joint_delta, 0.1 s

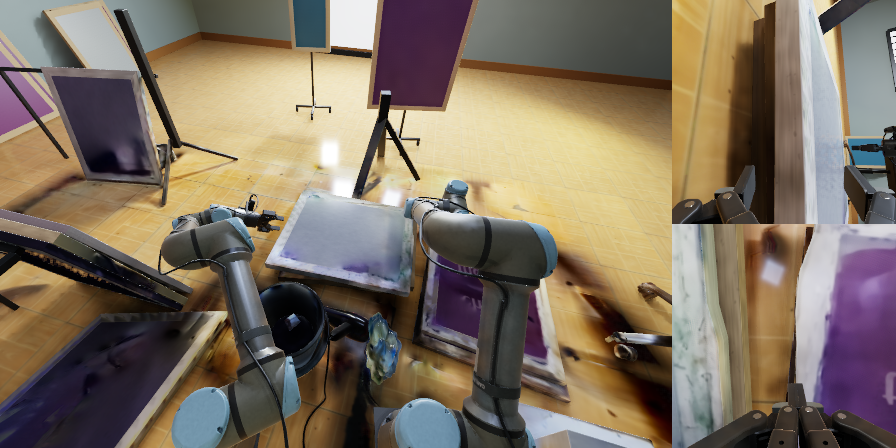R joints -97 -139 -74 -58 91 4, 724 -458 144, 1 0 -100, -20 -98 0, 0. L joints -63 -165 -46 -96 27 48, 843 243 103, 18 -92 -35, -8 -37 93, 78. Camera -109 -35 1099, 70 1 -72, 4 -100 2

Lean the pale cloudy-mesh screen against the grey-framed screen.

R500500500500500500501 L490499491528494480510
